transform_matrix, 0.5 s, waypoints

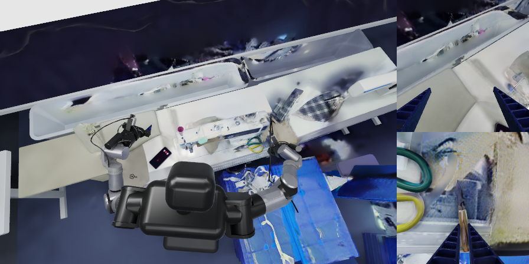R 418 -562 15, 45 3 -89, 44 -88 19, 14. L 446 313 252, 81 -23 -54, -27 -96 1, 103. Camera 38 -43 1338, 33 1 -95, 7 -100 1
right matrix: 0.775 0.441 0.452 0.418 0.479 -0.877 0.032 -0.562 0.411 0.192 -0.891 0.015; gripper: 0.014
left matrix: 0.523 -0.271 0.808 0.446 -0.140 -0.963 -0.232 0.313 0.841 0.008 -0.542 0.252; gripper: 0.103

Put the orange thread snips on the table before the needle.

right matrix: 0.776 0.443 0.448 0.408 0.480 -0.877 0.036 -0.547 0.409 0.187 -0.893 0.052; gripper: 0.000
